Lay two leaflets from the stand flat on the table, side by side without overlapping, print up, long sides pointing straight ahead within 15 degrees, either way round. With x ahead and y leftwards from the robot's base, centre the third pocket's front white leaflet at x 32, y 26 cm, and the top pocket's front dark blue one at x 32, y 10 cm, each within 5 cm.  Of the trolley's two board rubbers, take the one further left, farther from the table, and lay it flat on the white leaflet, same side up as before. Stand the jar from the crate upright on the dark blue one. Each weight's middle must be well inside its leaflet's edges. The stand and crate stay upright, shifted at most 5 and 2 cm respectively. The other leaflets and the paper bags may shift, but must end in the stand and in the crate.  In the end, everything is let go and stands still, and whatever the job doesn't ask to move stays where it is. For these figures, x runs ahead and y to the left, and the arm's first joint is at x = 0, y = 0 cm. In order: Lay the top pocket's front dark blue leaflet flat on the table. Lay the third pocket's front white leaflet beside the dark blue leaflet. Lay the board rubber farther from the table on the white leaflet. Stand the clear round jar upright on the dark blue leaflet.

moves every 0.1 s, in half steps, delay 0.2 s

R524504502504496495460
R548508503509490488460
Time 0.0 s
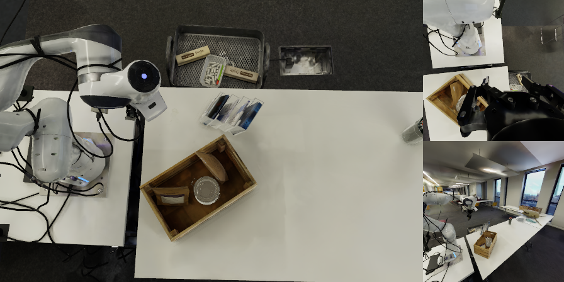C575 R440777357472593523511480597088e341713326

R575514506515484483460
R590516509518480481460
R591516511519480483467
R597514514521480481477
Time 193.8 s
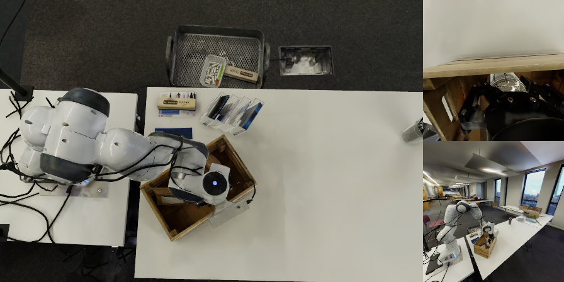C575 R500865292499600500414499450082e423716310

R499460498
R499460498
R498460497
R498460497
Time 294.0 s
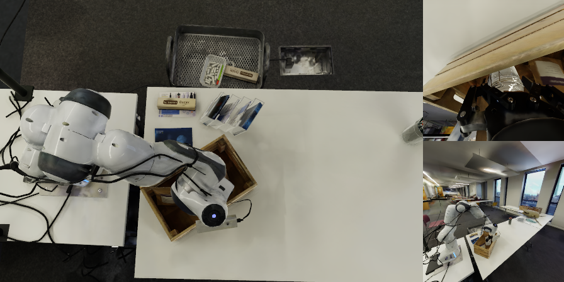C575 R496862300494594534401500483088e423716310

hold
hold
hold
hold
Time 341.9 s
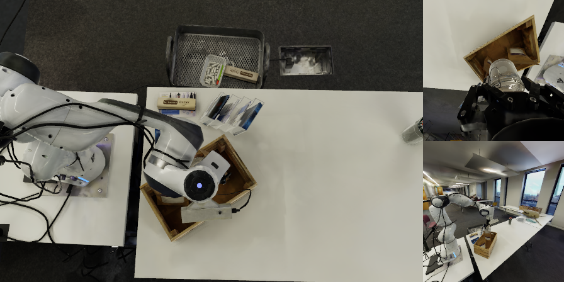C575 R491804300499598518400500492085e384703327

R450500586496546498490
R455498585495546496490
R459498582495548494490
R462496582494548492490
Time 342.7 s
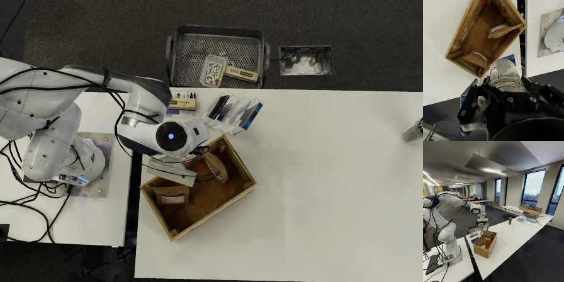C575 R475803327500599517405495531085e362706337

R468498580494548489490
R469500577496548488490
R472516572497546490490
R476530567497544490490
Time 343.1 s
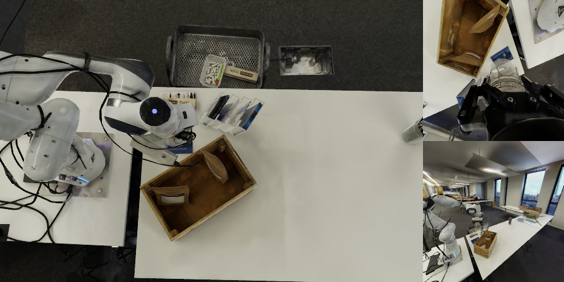C575 R468804340503599514414495550085e350710341

R483554551497536490490
R491570537497530490490
R502554519497522490490
R509558508497516490490
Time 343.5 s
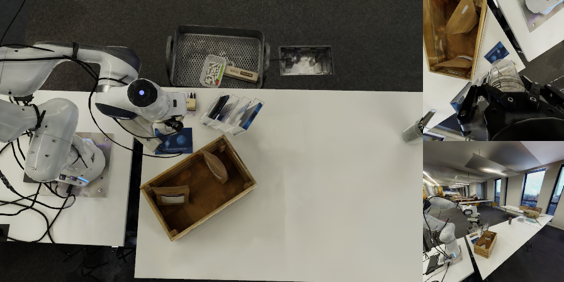C575 R462810351505599513423496564085e343715344

R516564505500512490490
R520550507500510490490
R520564507501508494490
R523572507501506494490
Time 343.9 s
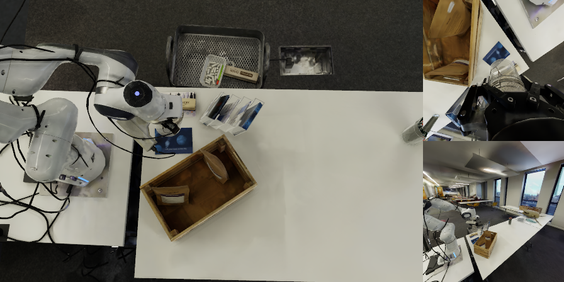C575 R460820352508599511427498568085e343715344

R523560507501506494490
R522570509
R521576511
R521562511
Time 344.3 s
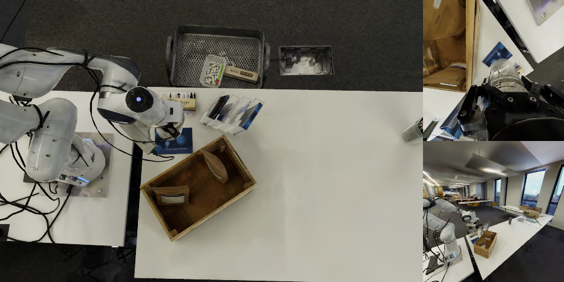C575 R460830351508599511429499570085e349711343

R519570511
R520572510
R520560510
R517560509
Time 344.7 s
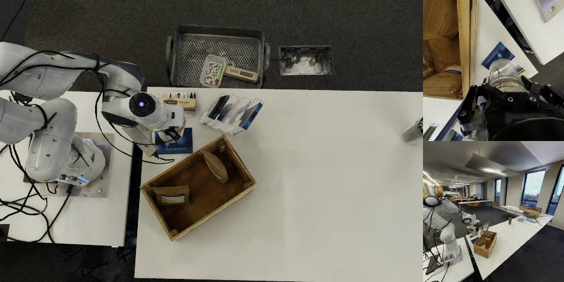C575 R461840352509599510430499571085e360707341

R519554511
R519542511
R519538511
R519532511501498494490
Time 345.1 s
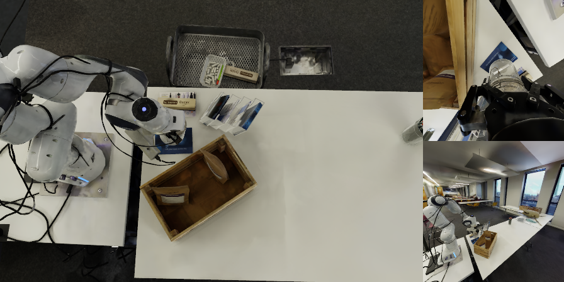C575 R461849351508599511430498571085e372704340

R521528511501498494490
R521520511501498494490
R523516513500498493490
R521516511500498493490e546502500
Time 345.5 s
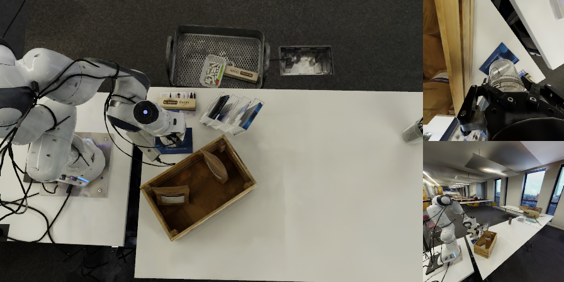C575 R460854351508599511430498571085e380704338

R521516511500500493490
R522518509500500493490
R524516505500500493490
R524512502501500494490
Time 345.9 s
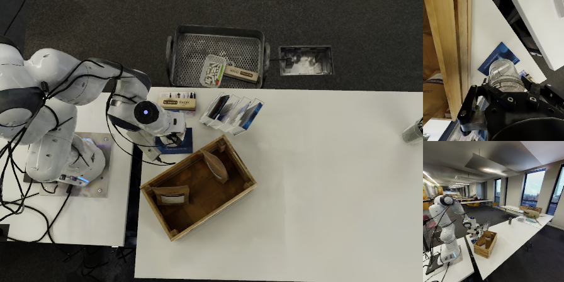C575 R460856352508599511429498571085e385704338

R524508502
R524504502501500494490
R524500502500500493490
R524498502500500493490
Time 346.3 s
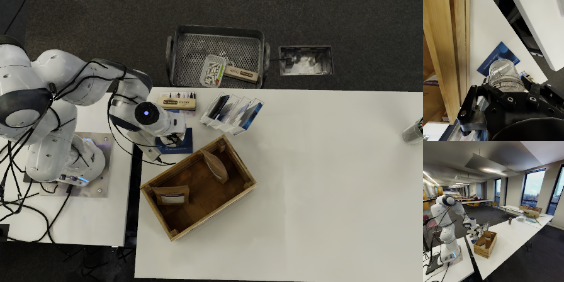C575 R460858353508599511430497571085e388704338

R523498500500500493490
R518500501
R511500501
R506502501
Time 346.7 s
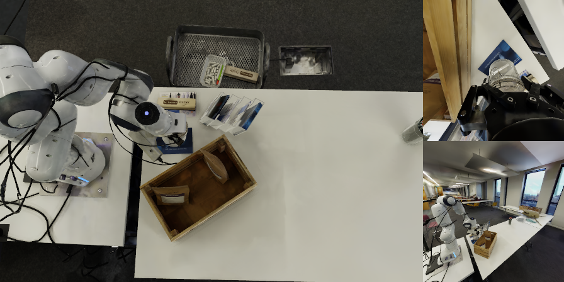C575 R462858352510599511430499571085e389704338

hold
hold
hold
hold
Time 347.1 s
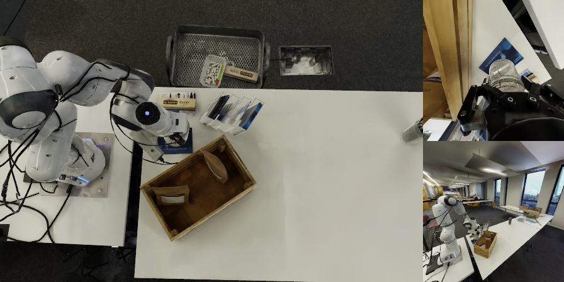C575 R463858353511599511429499571085e391704337

hold
hold
hold
hold
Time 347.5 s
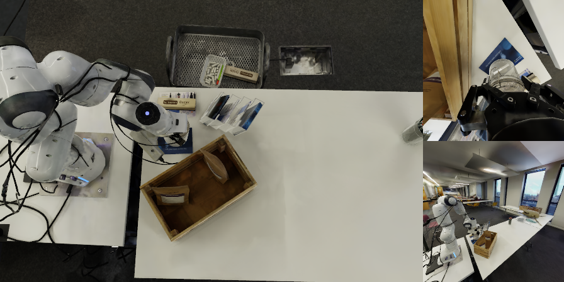C575 R463858353511599511429499571085e391704337

hold
hold
hold
hold
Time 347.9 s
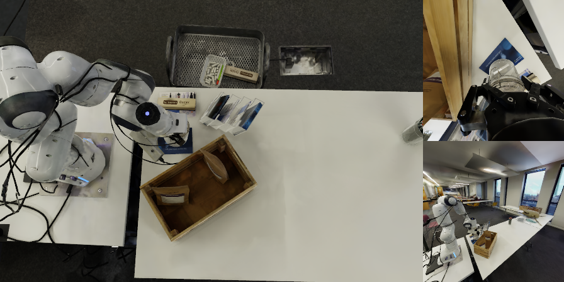C575 R463858353511599511430499571085e391704337

hold
hold
hold
hold
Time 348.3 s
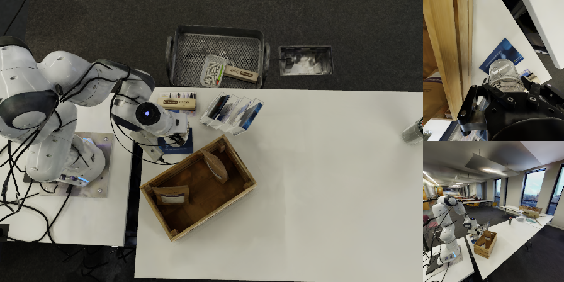C575 R463858353511599511430499571085e391704337

hold
hold
hold
hold
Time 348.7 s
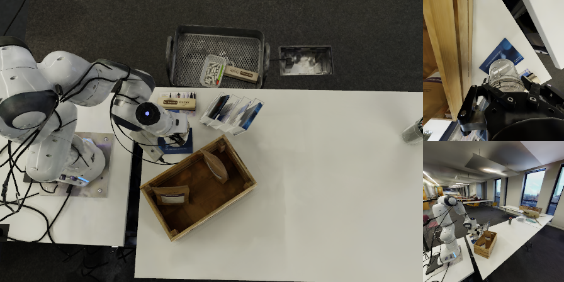C575 R463858353511599512430499571085e391704337

hold
hold
hold
hold
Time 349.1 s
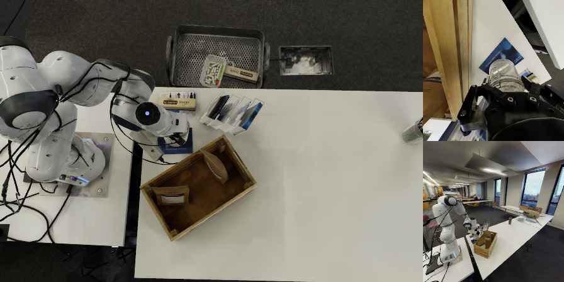C575 R463858353511599512429499571085e391704337

hold
hold
hold
hold
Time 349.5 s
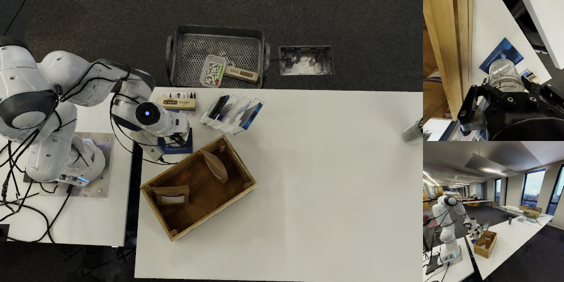C575 R463858353511599512429500571085e391704337

hold
hold
hold
hold
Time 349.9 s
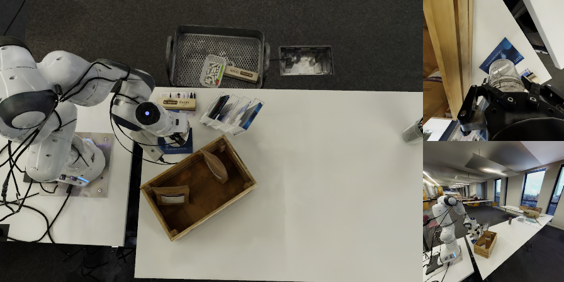C575 R463858353511599511429500571085e391704337

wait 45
R498502507
R496506511
R492508516
R489510519
R489514519
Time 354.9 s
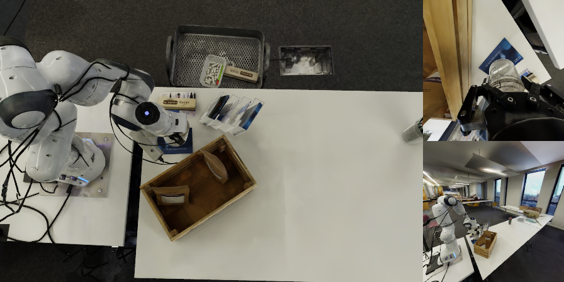C575 R463858353511599512430499571085e391704337

R489516519
R491518517
R492520516
R491522515
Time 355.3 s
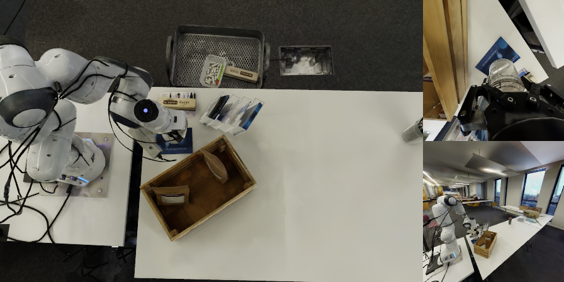C575 R461858356510599512429498571085e391704338

R493524513
R492524509501500494490
R493522500504500489490
R494522495509496485490
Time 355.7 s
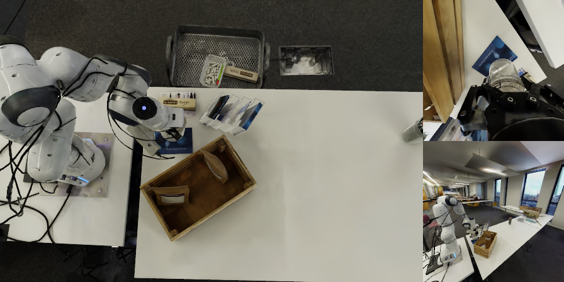C575 R459860358510599513430498571085e392704338

R497522490511494481490
R503522490506494485490
R502524486508494484490
R501526482508494484490
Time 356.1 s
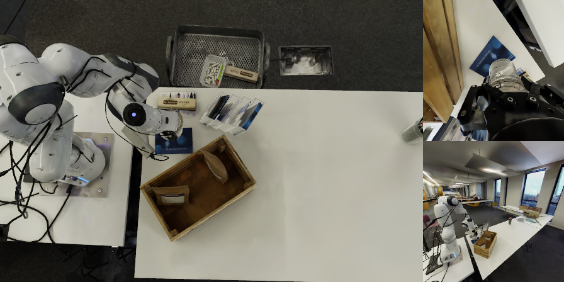C575 R457860359517597519431498572085e393705339

R501524479503496490490
R505522481
R505518484
R502516486497496502490
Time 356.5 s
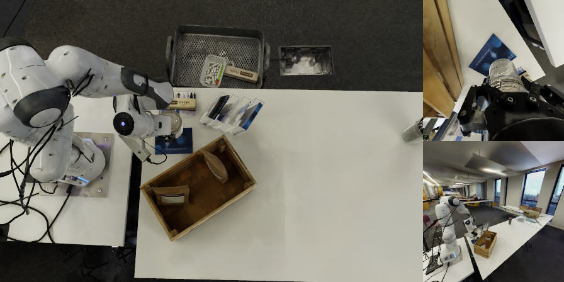C575 R457861359525594525431499572085e397705338

R497516487495496504490
R496518485495496504490
R498516484495498504490
R499514486
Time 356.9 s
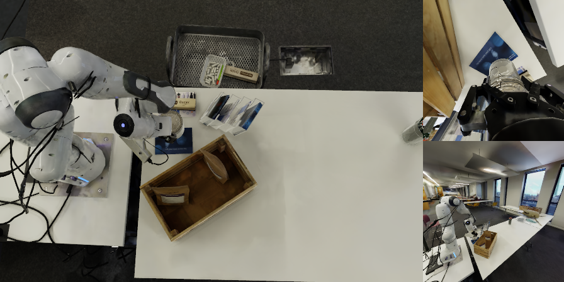C575 R457862359525593526429500571085e398705337

R499508488
R500504493
hold
hold
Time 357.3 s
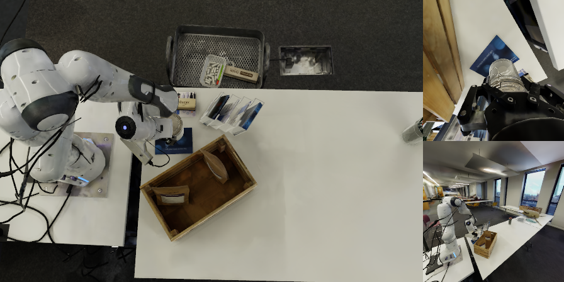C575 R457864357524594525429499571085e401706337

hold
R498496501
R497496502
R497496502
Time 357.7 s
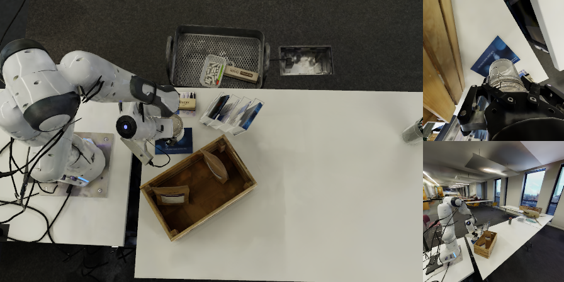C575 R457864356524594524430500571085e402706337

R497496502
R497496502
R497496502
hold
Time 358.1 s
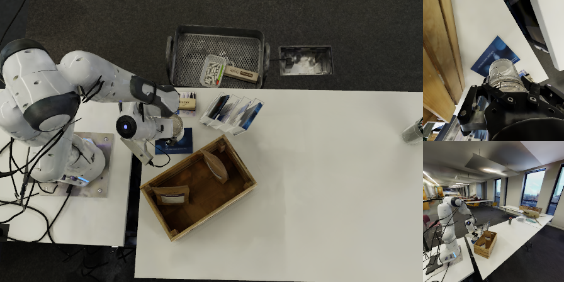C575 R457864357524594524429500571085e402706337

hold
hold
hold
hold
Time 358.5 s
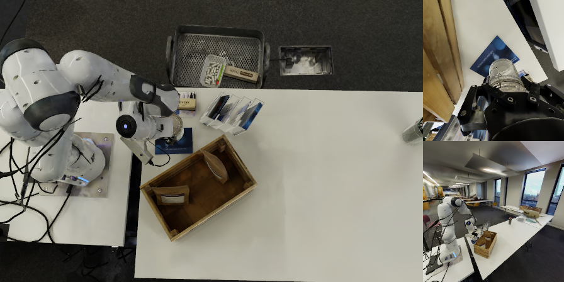C575 R457864357524594524429500570085e402706337

hold
hold
hold
hold
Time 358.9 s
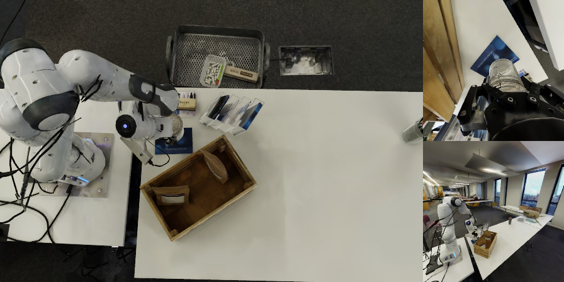C575 R457864357524594524429500571085e401706337

hold
hold
hold
hold
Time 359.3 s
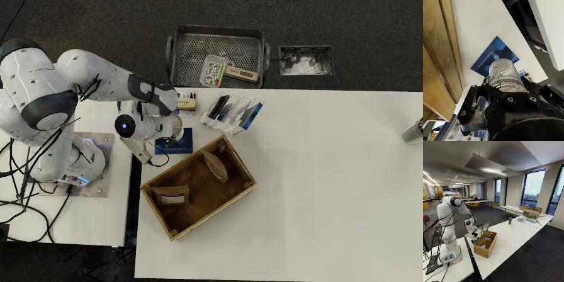C575 R457863357524594523430500571085e401706337

hold
hold
hold
hold
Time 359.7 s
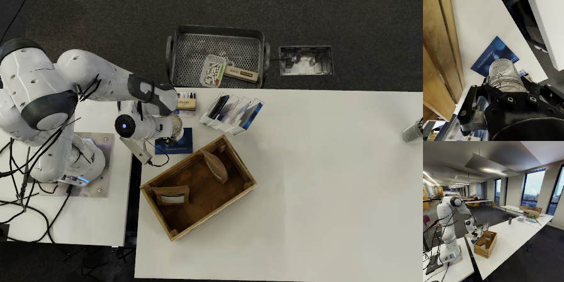C575 R457863357524594523430500571085e401706337

hold
hold
hold
hold
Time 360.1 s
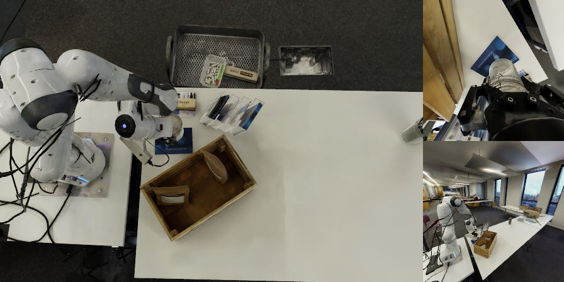C575 R457863357524594523429500571085e401706337

hold
hold
hold
hold
